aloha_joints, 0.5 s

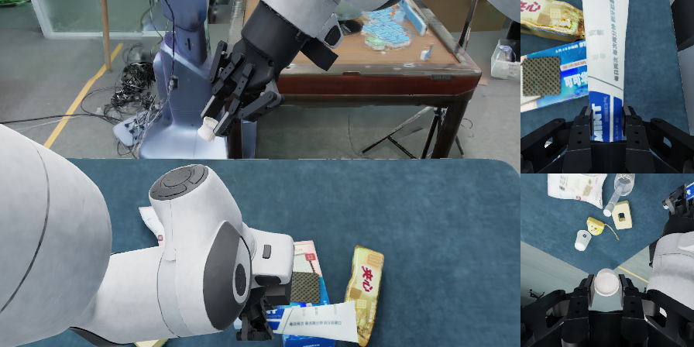R joints 39 -4 -23 -110 37 100 17, 465 35 434, -22 58 -79, -83 -54 -17, 27. L joints -16 -7 -24 -157 -42 155 51, 321 -28 133, -1 -29 -96, -99 14 -3, 28. Camera 9 -23 747, 73 0 -68, 0 -100 -1
[-0.279, -0.127, -0.423, -2.733, -0.734, 2.706, 0.887, 0.33, 0.683, -0.078, -0.397, -1.913, 0.641, 1.747, 0.305, 0.32]

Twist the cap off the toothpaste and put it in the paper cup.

[-0.253, -0.081, -0.355, -2.783, -0.367, 2.776, 1.605, 0.00, 0.708, 0.028, -0.377, -1.747, 0.727, 1.597, 0.520, 0.00]
